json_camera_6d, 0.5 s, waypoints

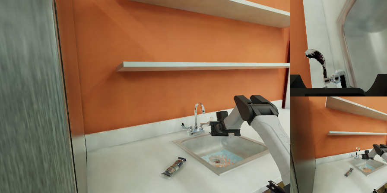R 450 227 977, 25 25 93, -1 97 -26, 43. Camera 431, -4 -99 -13
{"arm": {"position": [0.450, 0.227, 0.977], "rotation": [0.967, -0.056, -0.247, -0.010, 0.966, -0.260], "gripper": 0.043}}

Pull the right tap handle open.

{"arm": {"position": [0.449, 0.214, 1.029], "rotation": [0.969, -0.010, -0.246, -0.026, 0.989, -0.145], "gripper": 0.045}}
